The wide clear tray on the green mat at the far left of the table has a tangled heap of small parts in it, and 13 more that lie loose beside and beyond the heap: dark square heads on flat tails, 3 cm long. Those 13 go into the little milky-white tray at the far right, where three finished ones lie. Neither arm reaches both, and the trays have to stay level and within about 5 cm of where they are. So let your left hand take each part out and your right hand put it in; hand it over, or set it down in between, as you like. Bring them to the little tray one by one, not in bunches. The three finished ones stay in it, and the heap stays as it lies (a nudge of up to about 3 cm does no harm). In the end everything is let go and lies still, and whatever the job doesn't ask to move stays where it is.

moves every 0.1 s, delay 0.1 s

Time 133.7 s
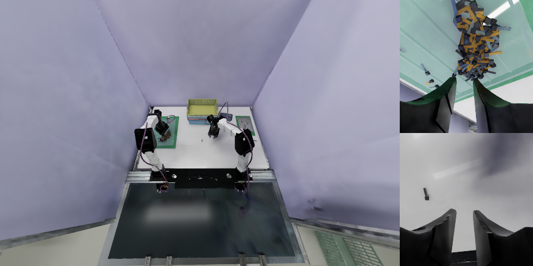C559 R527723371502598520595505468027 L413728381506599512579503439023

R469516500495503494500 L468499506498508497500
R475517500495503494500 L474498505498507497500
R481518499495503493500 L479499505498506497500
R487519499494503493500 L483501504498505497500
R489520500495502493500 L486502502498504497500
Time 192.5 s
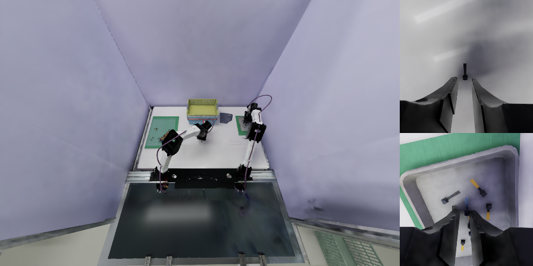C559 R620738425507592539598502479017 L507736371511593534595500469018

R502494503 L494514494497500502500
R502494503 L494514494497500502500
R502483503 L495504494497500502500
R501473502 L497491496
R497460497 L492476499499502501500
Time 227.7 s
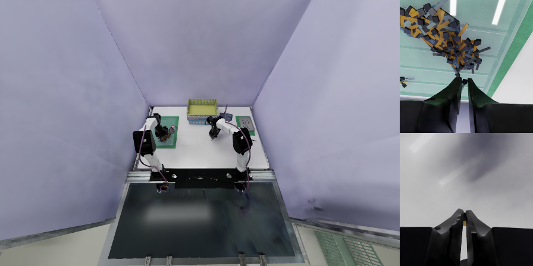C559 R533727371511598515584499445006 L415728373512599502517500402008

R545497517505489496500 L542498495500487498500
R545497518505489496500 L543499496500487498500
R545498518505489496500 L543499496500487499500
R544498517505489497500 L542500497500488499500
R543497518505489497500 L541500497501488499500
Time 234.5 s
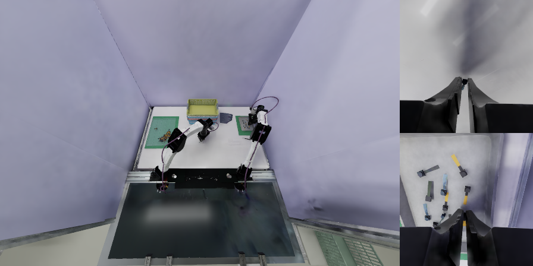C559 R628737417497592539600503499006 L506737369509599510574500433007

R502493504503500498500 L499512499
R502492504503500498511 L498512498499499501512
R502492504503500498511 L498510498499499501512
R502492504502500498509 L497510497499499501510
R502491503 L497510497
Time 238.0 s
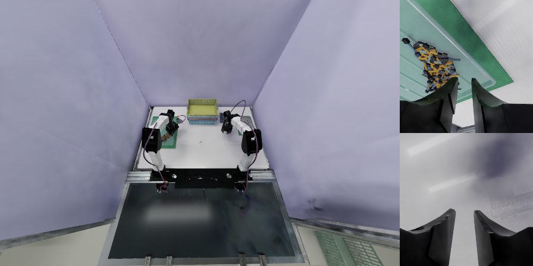C559 R558724383508596528594502465029 L435728382506599513578503438018

R464508477494514498500 L469498519498505497500
R464508480494514498500 L469497519498505497500
R463509483494514498500 L470496519498505497500
R462510486494513498500 L470496519498504497500
R462514486493513497500 L470496519498504497500
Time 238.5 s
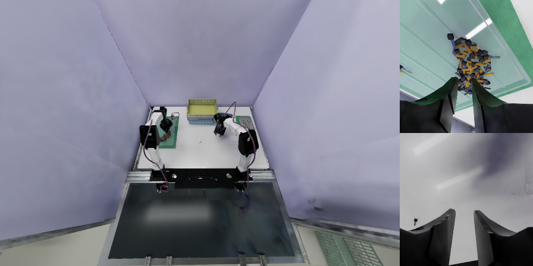C559 R541723377508597525590504457029 L421728391506599513578503438018

R463515485492513497500 L471497519498504497500
R463514486492513497500 L472497518498504497500
R463513487493513497500 L474497517498504497500
R465513488493513497500 L477497515498504496500
R466514488493512496500 L480498513498504496500
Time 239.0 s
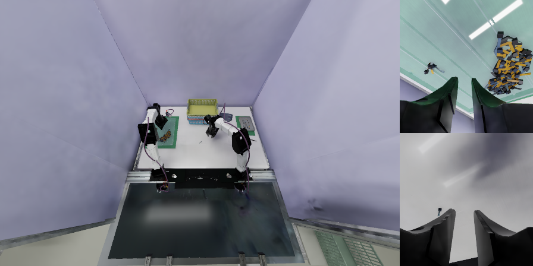C559 R523724374507597521585505448029 L408728400506599514578504438018

R472515488492511496500 L484499509497504496500
R477516489493510496500 L488500507497504496500
R484517489493509495500 L491500505497504496500
R487517489493508495500 L493500503497503496500
R489517490493506496500 L495500502498503496500
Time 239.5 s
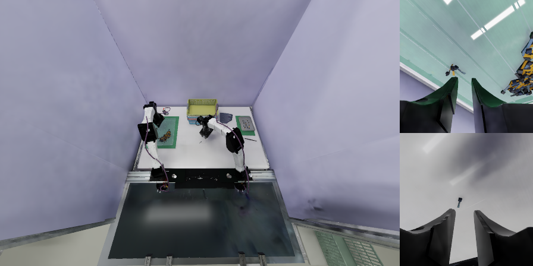C559 R511725373508598519581505441029 L400729406506599513578503437018

R491518490493506496500 L496501501498503496500
R494519490493505496500 L497502500498503496500
R495519491494504496500 L497502501498502497500
R496520491494503495500 L498503501499502497500
R497521492494503495500 L499504500499502497500
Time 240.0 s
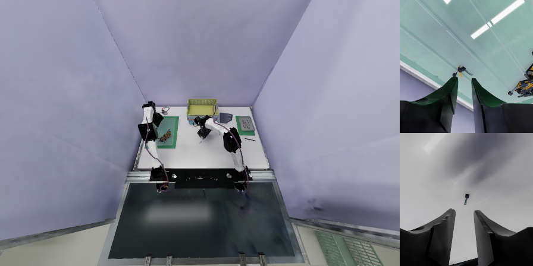C559 R506727372508598517578504438029 L398730408507599512578502437018

R498522493495503496500 L499504499499502497500
R500523492495503496500 L499506500499502497500
R501520493495502496500 L500506500499502497500
R502520492495502495500 L501504500500502497500
R503520492495501495500 L501501501500502497500
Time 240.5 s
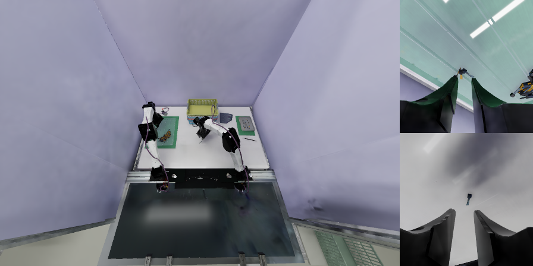C559 R505728372508598516577504437029 L397732408507599511578501437018

R503520492495501495500 L501500501501502497500
R503519492495501495500 L501500501500502497500
R504519492495501495500 L501500501500502497500
R503517493495501496500 L501500501500502497500
R503511495497501497500 L502499499
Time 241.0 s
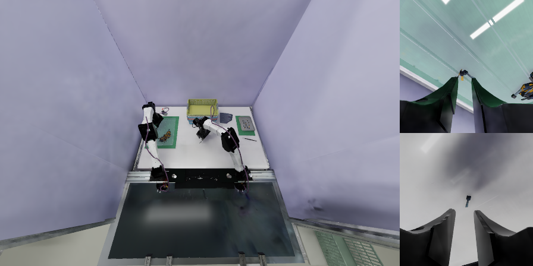C559 R505731371510598514577501436029 L397732408508599511577501436018

R503504496 L502498498
R503499497 L502498498
R503499497 L501498499
R503499497
R503499498
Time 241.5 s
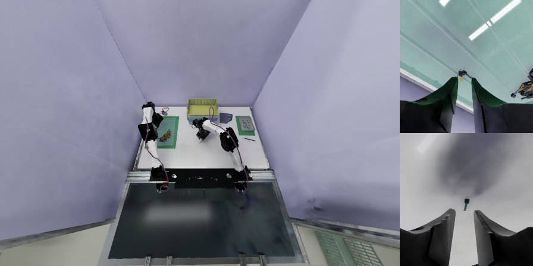C559 R505734371512599512577499436029 L397732408510599511576499435018

R502498499
R501498500
R500498500
R500498501
R500498501
R500498501
R500498501
R500498501
R500498501
R500498501
R500504501 L497503502
R500509501 L494505502
R500511501 L493507503
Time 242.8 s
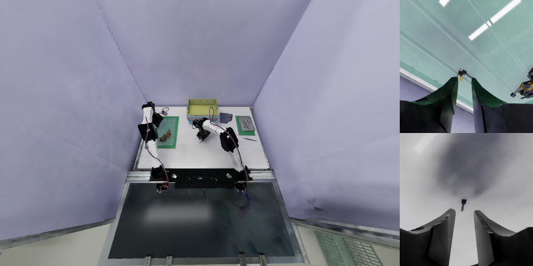C559 R506734370513599511577497436029 L397732408510599511576499435018

R498511503 L494509501
R496510505 L495510500
R496508506 L497507501
R495507506502500502500 L498509501
R496508506 L498511499
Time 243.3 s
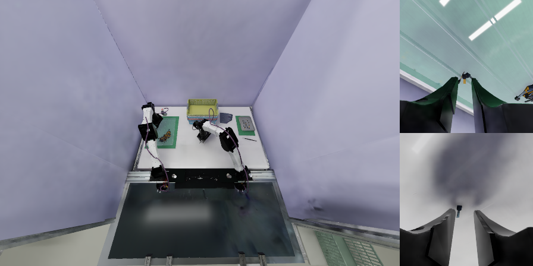C559 R507738369514599510577496436029 L396734409510599511577499436018

R496509505 L499513499
R497511504 L499512499
R497510504 L498509500
R497509504 L498507499
R497507504 L498506498
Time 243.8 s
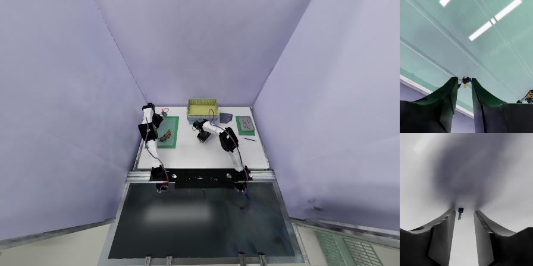C559 R506739369513599511577497436029 L396736409510599511577499436018

R498507504 L499505498
R498507503 L499504499
R498507503 L499503499
R498507503 L499503499
R499507502
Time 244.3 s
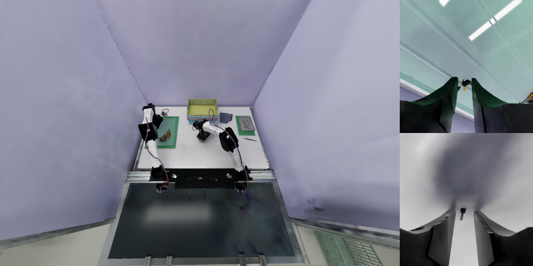C559 R506739370512599512577499436029 L396738409510599510576499436018

R500506501
R501505500 L499498500
L499497500
L500497500
L500496500
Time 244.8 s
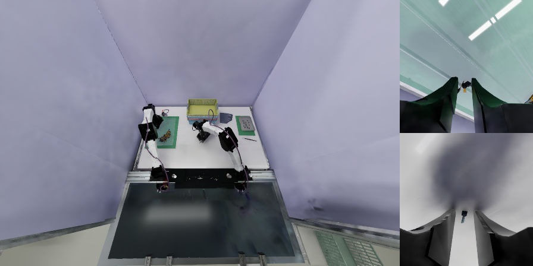C559 R505740370512599512577498436029 L396739409510599510576499435018

L500496500
R501500500 L500495500
R501499500 L499494499
L499494499
L499495499
L500495499
L500495499
L500495500
L500495500
L500495500
L500496499
L500497499
L500498500
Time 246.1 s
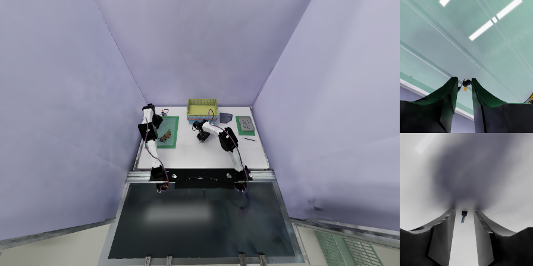C559 R505740370512599512577498436029 L395738409510599511576499435018

hold
hold
hold
hold
L500502500
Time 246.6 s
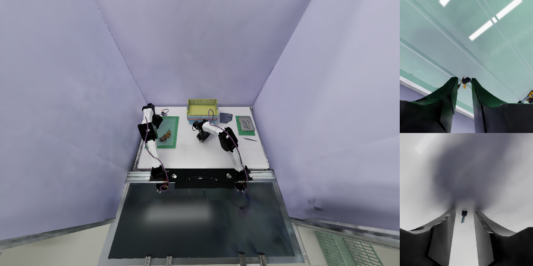C559 R506740370512599512577498436029 L396737408510599511576499435018

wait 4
L500502500500500500492
L500502500500500500492
L500502500500500500494
L500502500
L500502500
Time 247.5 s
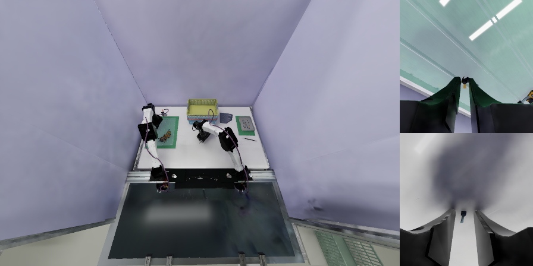C559 R506740370513599511577498436029 L396737408510599511576499435011

L500502500
hold
hold
L499500502
hold
hold
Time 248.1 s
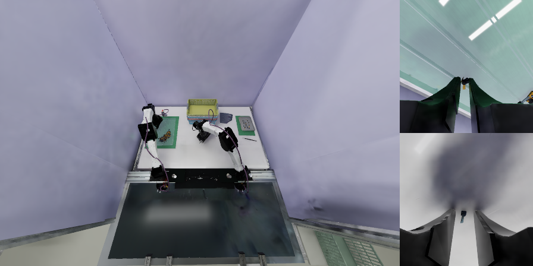C559 R506740370513599511577498436029 L396738408510599510576499435011

hold
R499499500501500500475 L500500501500500501495
R499499500501500500475 L500500501500500501495
R499499500500500500484
hold
hold
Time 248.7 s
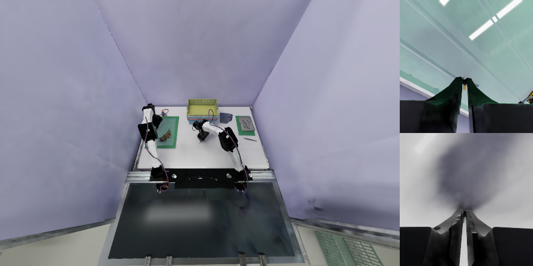C559 R506740370512599512576498436006 L395738408510599511576499435006

hold
R501496499 L500495501500500500506
R501491499 L500489501
R501486499 L500485500
R501484499 L501484498
R501488498 L501491495
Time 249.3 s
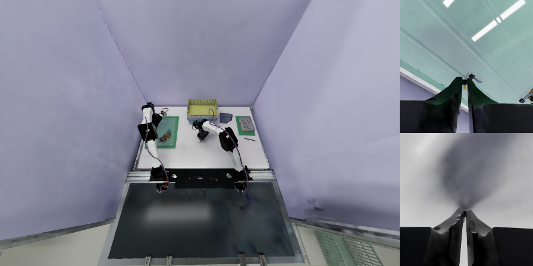C559 R505738371512599512576498436006 L395734410509599513576502435006

R502491498 L502496493497500499500
R502494498 L502502493496500499500
R501495498 L502506493496500498500
R501495499 L502506493496500498500
R500495500 L502506494496500499500
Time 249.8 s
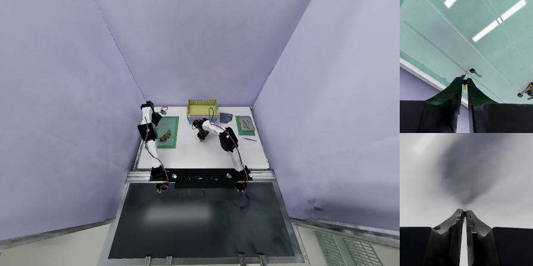C559 R506736370513599511576497436006 L395731410509599514576502435006

R500496500 L503506495497500499500
R500496500 L502505497
R499496500 L501505498
R500496500 L501505498
R500496500 L501504499
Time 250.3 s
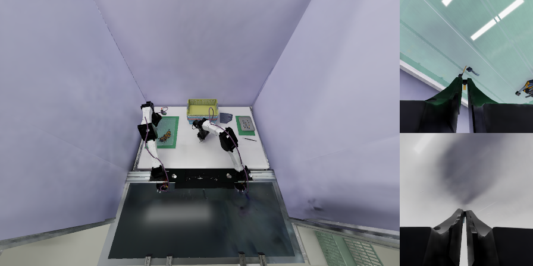C559 R506736370513599511576497436006 L395731409509599512576501435006

R499496500 L500503499
R499496500 L500502499
R500496500
R500496501
R499497501
R500497500
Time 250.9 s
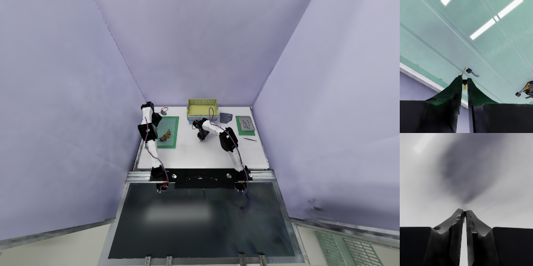C559 R506736370513599511576497436006 L395732409509599511576500435006

R500499500
hold
hold
hold
hold
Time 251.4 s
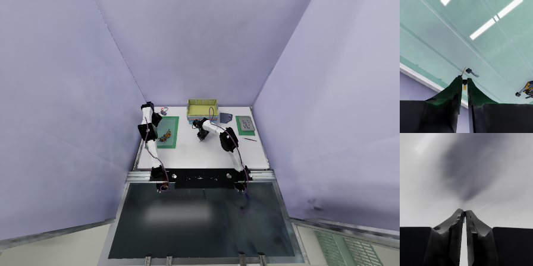C559 R506735370513599511576498436006 L395732408509599511576500435006

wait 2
R507494500500499500500 L506493496
R514487501500498500500 L512488492
R528483501501495500500 L522484485
R540484500500493499500 L530472486505499501500
R549490501499492498500 L537466488509500502500
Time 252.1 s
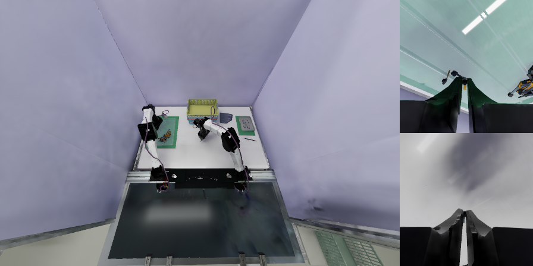C559 R509731370511599513578499437006 L398737401512599502577492436006

R548495505500491499500 L539467492511500502500
R546500506500489499500 L538476491510499502500
R545502507501489499500 L536484490509498502500
R543501509501488500500 L537487490508498502500
R543501510501488500500 L538487491508498502500
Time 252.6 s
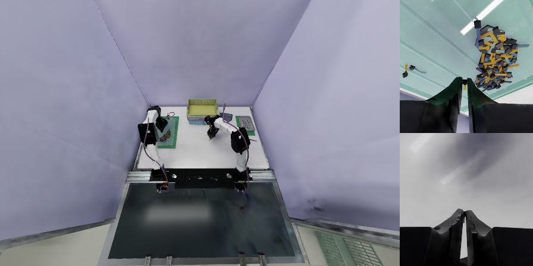C559 R529726371512598513582498442006 L413731391511599504575494435006

R543502511501487500500 L538484493509498502500
R542503510501487500500 L538484492509497502500
R542504511501487500500 L538485491508497502500
R542504512501487500500 L538487491508497502500
R542504514501487501500 L539488491507497502500
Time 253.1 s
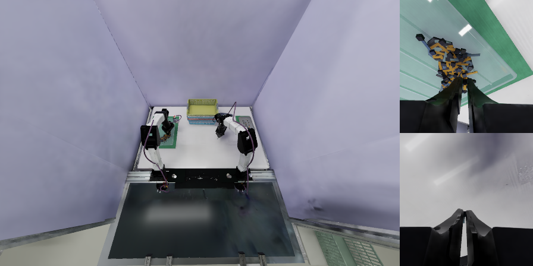C559 R547724374511598515587498450006 L429730383511599505575495434006

R541505514501487501500 L539489491507497501500
R540505515501486501500 L540488492507497501500
R540505516501486501500 L541488492507496501500
R539504518501486501500 L542488493507496501500
R539504520501486501500 L542489494507496501500
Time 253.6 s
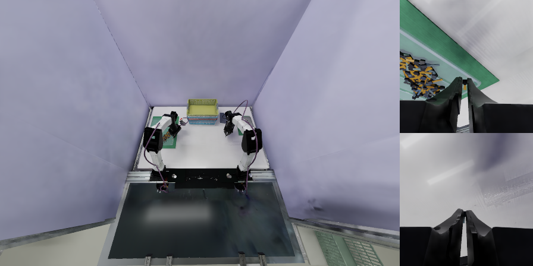C559 R564724379509598516591498459006 L445730375510599505575496433006

R538503524501487501500 L542490495506496500500
R538503528502487501500 L543490496506496500500
R538507529501487501500 L544490498506496500500
R538512526499486501500 L545490499506496500500
R538514526498486501500 L546490502507496500500
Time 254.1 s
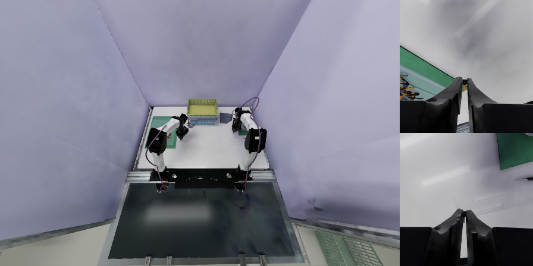C559 R581720386508597521595499469006 L461729369509599505575497433006

R537513527498486501500 L548490506507496499500
R537513526498487501500 L549492508506496500500
R537513525498487501500 L549495508505496500500
R536515525498487502500 L548496507504496500500
R536515525497487502500 L546496505503496501500
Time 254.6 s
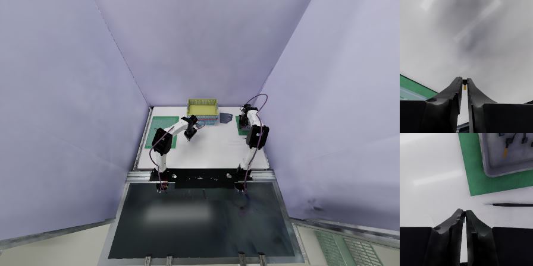C559 R597720395506597523598498479006 L479728368510599508575498433006

R534517525497487502500 L544496506503496501500
R533518524497488503500 L542497506503497501500
R527520520497489503500 L536498506503497501500
R524521517496490503500 L532498506503497501500
R518522513496491503500 L526498506503497501500
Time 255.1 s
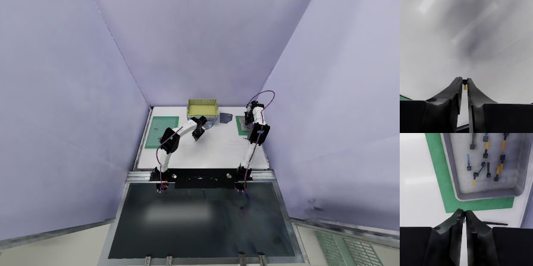C559 R612720405505597525599498489006 L495730368510599509575498434006

R514522512496492503500 L523498506503497501500
R510524509496493504500 L518499505503498501500
R509524508497494504500 L516500506503498501500
R507525506497495504500 L514500506503498501500
R506525505497496504500 L513500506504499500500
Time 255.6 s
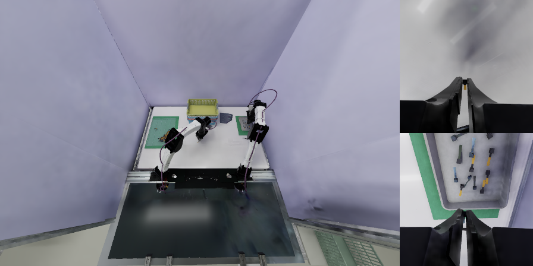C559 R618721409503597524600498496006 L502731368509599508576498435006

R503522505498497503500 L510499506504499500500
R502523505498497503500 L509499505504499500500
R502524505498497503500 L510501507504499500500
R502527506498497503500 L510504507504499500500
R503529506498498504500 L510505508504500500500
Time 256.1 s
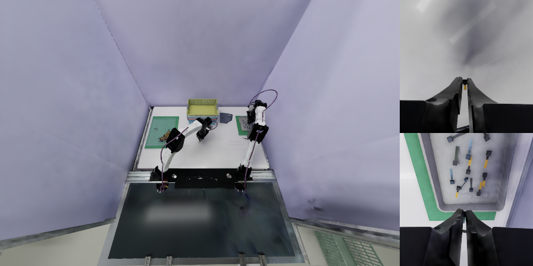C559 R620723410503597524600498498006 L503733368508599508577498436006

R502527505498498504500 L510502508505500499500
R501524505499498503500 L510499509505500498500
R501520506500498503500 L510497509506500498500
R500519506500499503500 L509497508505500498500
R500519506500499503500 L509497508505500499500
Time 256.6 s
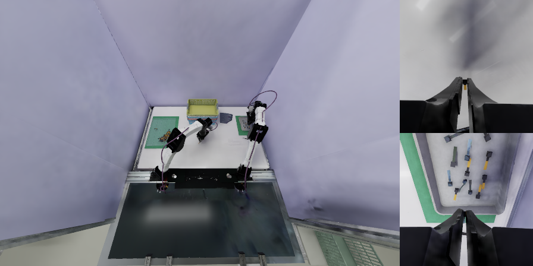C559 R620725409502597522600499499006 L504735368508599507576498436006

R500519506500499503500 L508497507505500499500
R500518505 L508497507505500499500
R500516504 L506497507504499499500
R500510502 L504497506
R500503501 L502498504
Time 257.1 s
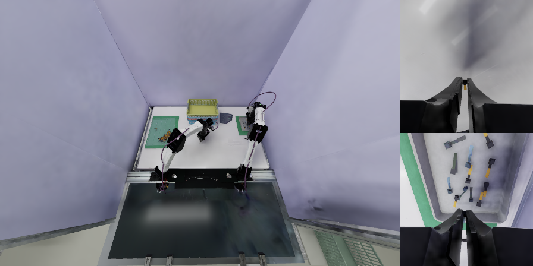C559 R620730411499598522600501499006 L506734369509599511576500435006

hold
R500497500
R500497500
R500497500
R500497499
R500497500
R500497500
R500497499
R500497500
R501504499 L499505500
R502511500 L499510500
R502514499 L499513500
R503508501 L499515499
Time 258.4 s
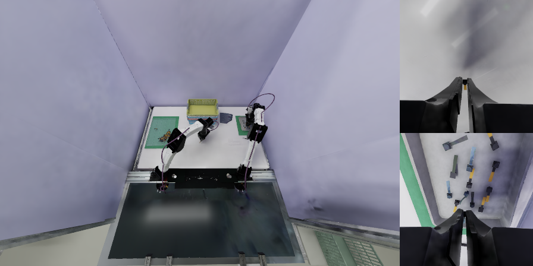C559 R620734410498598520600502500006 L507734370509599513577501436006

R503501504503500498500 L497515497
R503496505504500498500 L497515497
R503494505504500498500 L497513497
R502494503503500498500 L497511497
R502492502503500498511 L497509497498500501514
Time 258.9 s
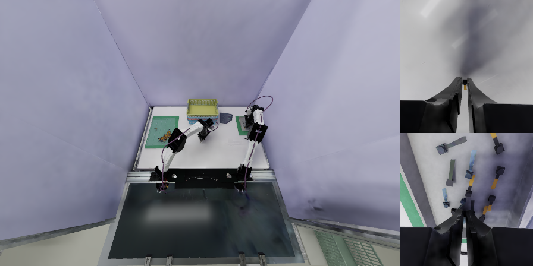C559 R620739410498598520600502499006 L507737370510599513577501436006

R502492502503500498511 L496508497498500501513
R502492502503500499509 L496507497498500501510
R502492502 L497506497
R502492502 L497505497
R502492502 L497504497
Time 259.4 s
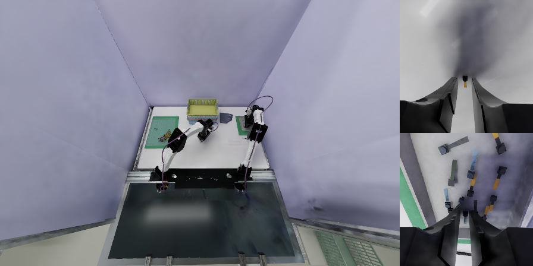C559 R620739410498598520600502500015 L507739370509599512577501436019

R502482502 L498492498
R502471502503500498500 L500480499
R496459498502501498500 L491470501500502500500
R489450493502503499500 L483460502501503499500
R477457482500505499500 L471462503501505499500
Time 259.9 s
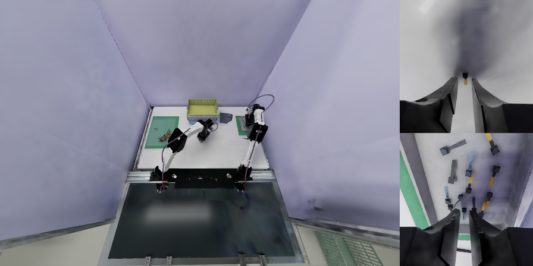C559 R621734411499597523600501499015 L505739369507599510577501436019

R465466475498507500500 L461461505502506498500
R456480471497508500505 L454465504502507498500
R455490477499509499505 L453472503502508498500
R457499480499510499506 L455478504502509498500
R460501482500511499500 L458481506502510497500
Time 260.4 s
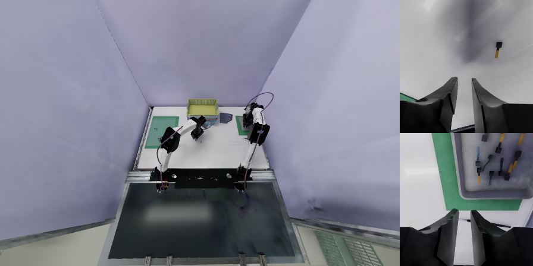C559 R608724400499598520600502494020 L489732370506599509575501433019

R462499483501512498500 L460482509503510496500
R461498483502512498500 L460482511504510496500
R460497484502512498500 L460483511504510496505
R459498484502512498500 L460483511504510496505
R459500484501512499506 L461484512504511496500
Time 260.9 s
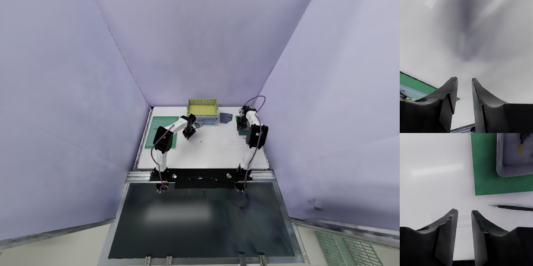C559 R592724391501598519599502485022 L471731373507600507570500429021

R460502483500513499506 L460485512504511497500
R460502483500513499506 L461485512504511497500
R459502483500513498500 L461486513503511497500
R459502482499513498500 L460486513503511497500
R458502483499513498500 L460486513503511497500
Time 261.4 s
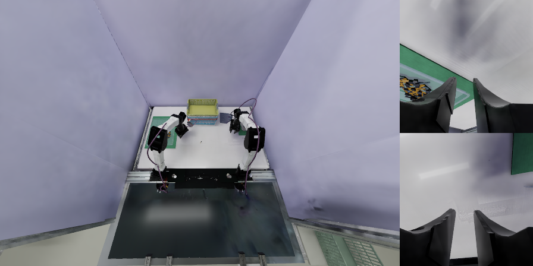C559 R575724384503598518597502476029 L454731378508599506565500424023

R459503484499513498500 L460486513503511498500
R459504483499513498500 L461486513502511498500
R459504484499514498500 L462486514502511498500
R458503485499514498500 L462486516501511498500
R458503486499514498500 L462488518501511498500
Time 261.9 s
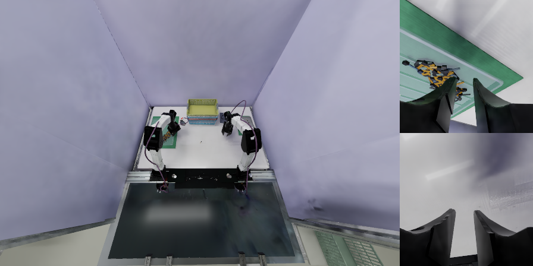C559 R558725378505598517594501466029 L437730383509599507560501420023

R459503485498514498500 L462492517500511498500
R459504485498514497500 L462494516499511498500
R460505486497514497500 L463493516499511498500
R459505489497514496500 L463492517499511498500
R458506492497514496500 L464492517499511498500
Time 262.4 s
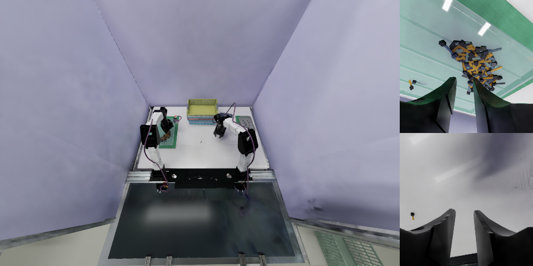C559 R540725373505598518590504457029 L420729391510599508554501416023

R459510492496513495500 L464492517499511498500
R459512490495513495500 L464492515499510498500
R461512491495513494500 L466492514498510498500
R463512492495513494500 L468492513498510497500
R469512494496512494500 L474493511498509497500
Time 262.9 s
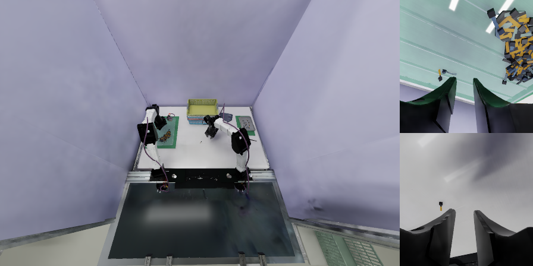C559 R521725372505598517585505448029 L404729400509599508547503412023

R474513493496511494500 L479494507498508497500
R481513494496510493500 L485495503497507497500
R484514495496509493500 L488495503498507497500
R488515495496507493500 L491496502498506497500
R492516494496506493500 L492497500498505497500
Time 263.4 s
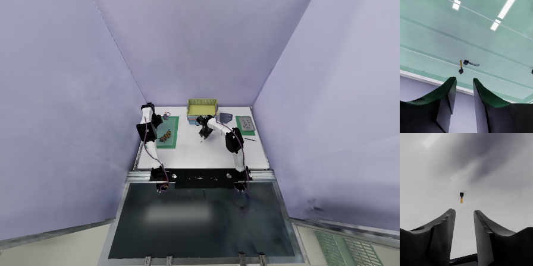C559 R509726372505599516580505440029 L395730405510599507541502409023

R495517494496505493500 L494497499498504497500
R496516495497504493500 L496497499499503497500
R498515496497503493500 L499496498499503497500
R499516496497503493500 L499496498499503497500
R500517496497502493500 L499497500500503497500
